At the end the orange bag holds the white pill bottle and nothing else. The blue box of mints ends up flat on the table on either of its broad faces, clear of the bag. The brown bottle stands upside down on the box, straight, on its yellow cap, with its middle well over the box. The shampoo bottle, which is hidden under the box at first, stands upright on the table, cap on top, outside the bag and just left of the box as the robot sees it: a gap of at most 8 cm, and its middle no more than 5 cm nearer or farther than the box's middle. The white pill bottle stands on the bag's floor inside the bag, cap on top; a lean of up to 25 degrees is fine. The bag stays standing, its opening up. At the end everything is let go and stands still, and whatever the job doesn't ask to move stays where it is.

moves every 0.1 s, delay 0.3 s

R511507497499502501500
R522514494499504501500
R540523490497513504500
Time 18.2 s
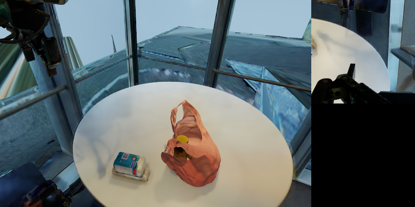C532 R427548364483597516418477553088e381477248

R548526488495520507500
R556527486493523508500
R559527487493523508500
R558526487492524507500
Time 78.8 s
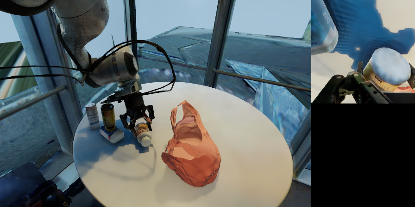C532 R490626390526589462582500557065e445491327

R501501502
R500501502
hold
hold
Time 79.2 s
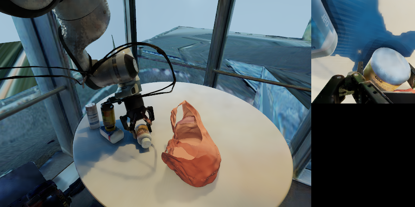C532 R490628390526589462582500557065e445492328

hold
hold
hold
R500500500501500500522
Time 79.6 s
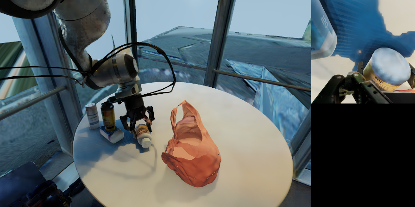C532 R490628391526589462582500557065e445492328

R500500500501500500522
R500500500500500500522
R500499499500500500515
R500499500500500500506
hold
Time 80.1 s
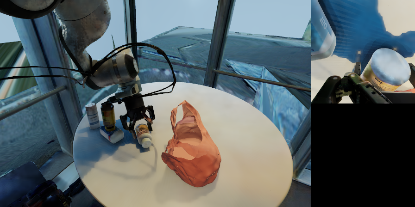C532 R490628391526589463582500557076e445492328

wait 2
R498488503
R496476506
R493460509
R491453510
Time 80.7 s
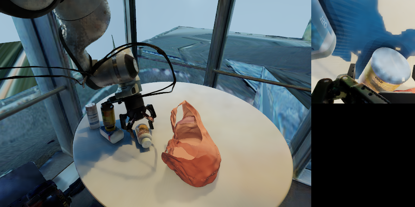C532 R491628391526589463582500557087e445492328

R495463501508502503481
R500475491515504506481
R509485474522505509484
R510485469524506511494
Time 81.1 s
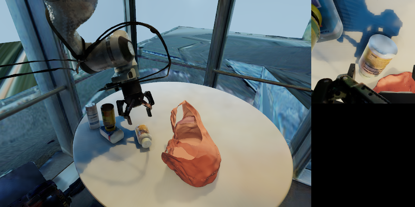C532 R488612395525590465583499556086e439485323

R508485469524506511500
R507488467522505511500
R506494472519504510500
R507496476517504509500
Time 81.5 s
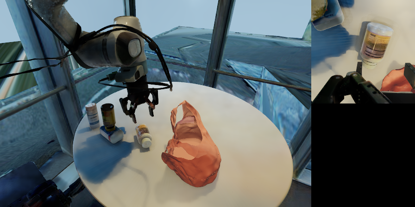C532 R492604386512599492588493548068e432475308

R506498481516504509500
R506499482517504510500
R506503484518504511500
R505506488519504512500
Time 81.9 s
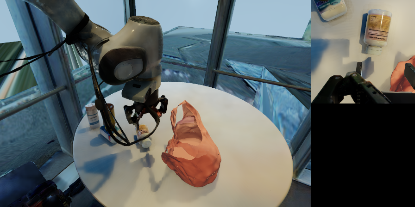C532 R496602374499599517592494539068e426470299

R501514499513503508500
R500520507507501504500
R498513510
R500503506
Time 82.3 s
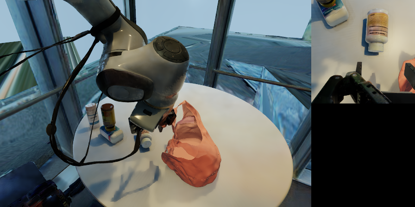C532 R497603367487591538594499533068e427470295

R502497499
hold
hold
hold
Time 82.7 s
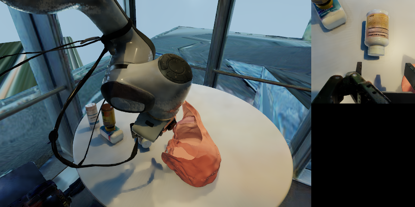C532 R498608369485589544595501532068e434472295

hold
R497512507501501500500
R494524513500502500500
R494532515500503500500
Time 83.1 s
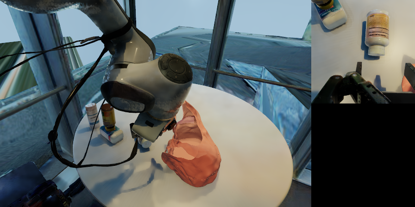C532 R497608369485589544595501532068e434473295

R497526513
R500517510
R500510507
R499511506
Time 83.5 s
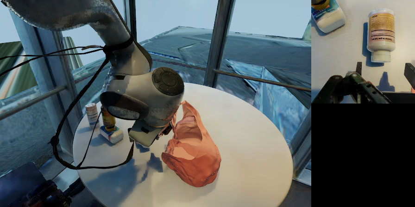C532 R495617373485588544596501530068e440476297

R500509506
R500509506
R500508505
R500504502
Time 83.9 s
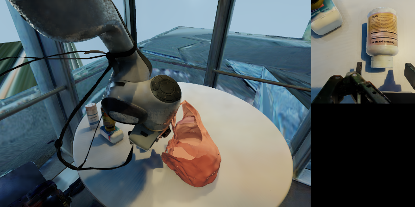C532 R494622376485588545596501529068e445479299

R500504503
R500506503
R500508504
R501505503
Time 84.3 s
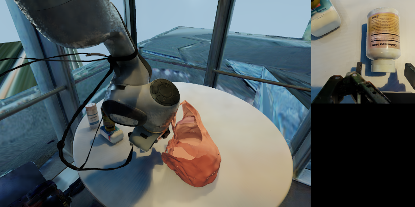C532 R494625377485588545596501529068e448481300

R501502502
R501500501500501500460
R500501501500501500460
R500501500500500500460
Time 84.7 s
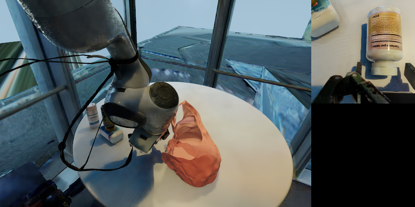C532 R494627378485588545596501529068e449482300

R500501500500500500460
R500500500500500500460
R500500500500500500463
R500500500500500500463
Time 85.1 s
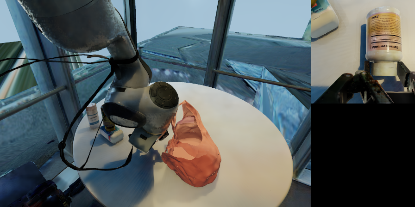C532 R494627378485588545596501529047e449482301

R500490500500500500463
R500480500
R501467499497499497490
R502462497494498493490
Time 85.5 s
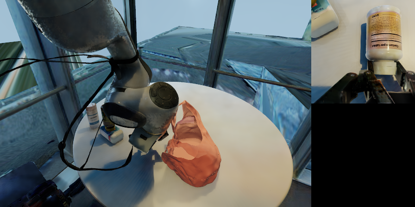C532 R494627378485588545596501529037e449482301

R503464497489497487490
R504468495485495484490
R507474493484496484490
R508477493485497486490
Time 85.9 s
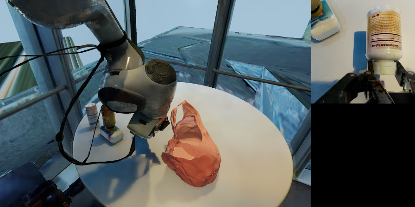C532 R495616378489590542595497530037e439476300

R511477492486496487490
R510476493485496487490
R513471492483496486490
R516469491481496484490
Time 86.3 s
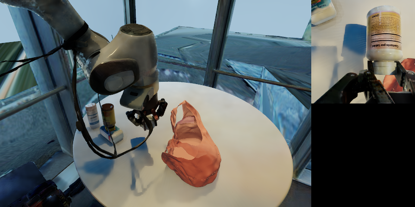C532 R498603377510597521590482540037e425470301

R518467490478495483490
R519467491476495483490
R520470490475496484490
R521473491475496485490
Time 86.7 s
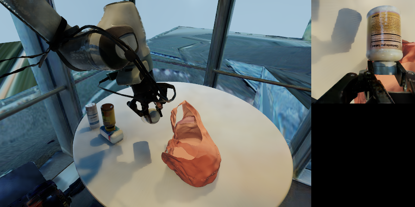C532 R503591373529596498582476552037e419468299

R521480491475496486490
R521482491475496487490
R520488491474497488490
R519493491474498488490
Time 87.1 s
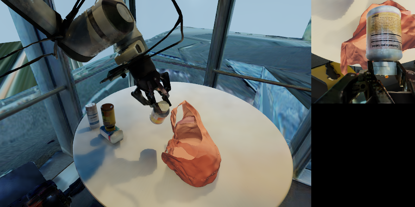C532 R510581370548583472573479565037e419469302

R519504492479499490490
R519512492485500493490
R524529487493500497490
R526543485
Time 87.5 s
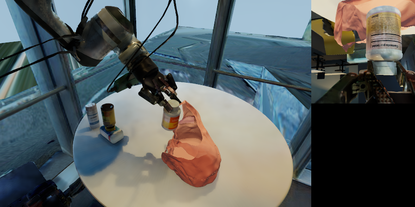C532 R518577365563556446567496574037e427474312

R522551481
R517546479
R511531485
R510522490
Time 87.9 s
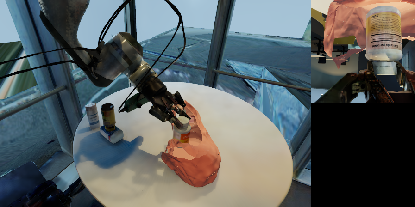C532 R526591359565548441567501574037e437481319

R507509496
R504501499
R501496501
R500497501
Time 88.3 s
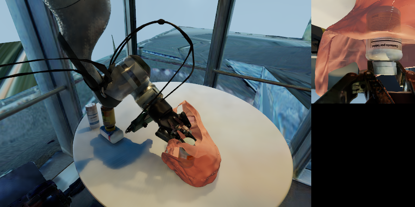C532 R531604353565548441567501575037e443486322

hold
hold
R500504499
R500508499
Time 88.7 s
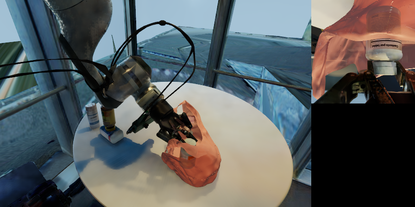C532 R531604353566548441567500575037e443487322

R501511499
R502509500
R502506501
R501506502
R501506501
R502505501
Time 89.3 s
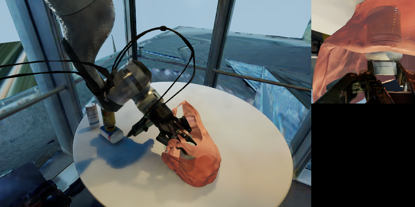C532 R531608353565547441567500575037e444488323

R502502501
hold
hold
hold
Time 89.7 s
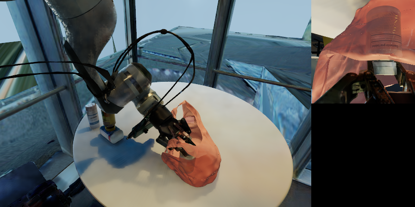C532 R531610353565547441567500575037e445489324

R501500500500500499522
R500500500500500499522
R500500500500500500522
R500500500500500500515
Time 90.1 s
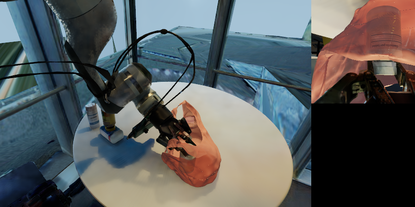C532 R531610353566547441567500575037e445489324

R500500500500500500506
hold
hold
R498488503
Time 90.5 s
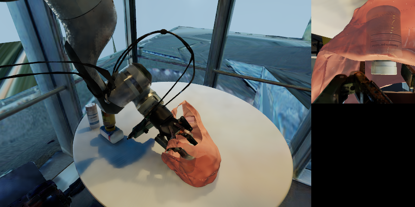C532 R531610353566547441567500575060e445489324

R496477507
R493457513
R491449516
R491444513
R492444509
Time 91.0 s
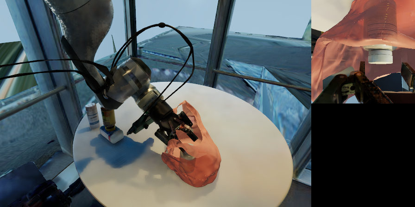C532 R531603355566547442566499575059e442487323

R494454504
R495464502
R497484500
R499496499
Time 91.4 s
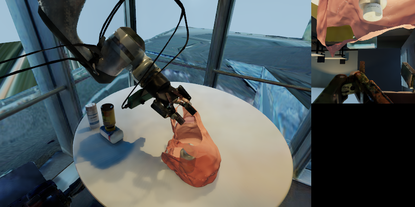C532 R528580361566547442566499575059e434479318

R499502500
hold
hold
hold
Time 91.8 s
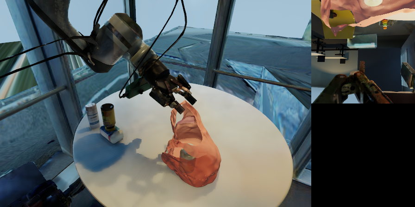C532 R527574361566547442566500575059e430476315

hold
hold
hold
hold
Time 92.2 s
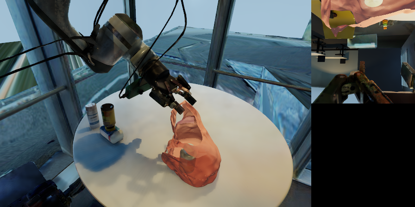C532 R527574361566547441566500575059e430476315

hold
hold
hold
hold
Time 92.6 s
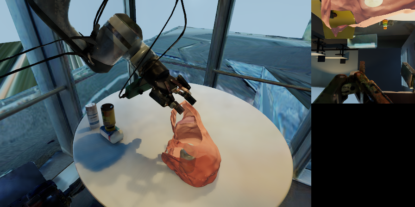C532 R527574361566547441566500575059e430476315

hold
hold
hold
hold
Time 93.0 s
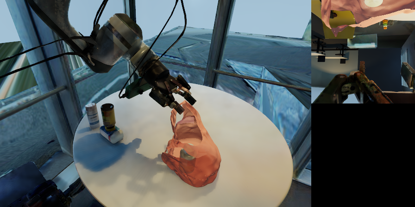C532 R527574361566547441566500575059e430476315

done
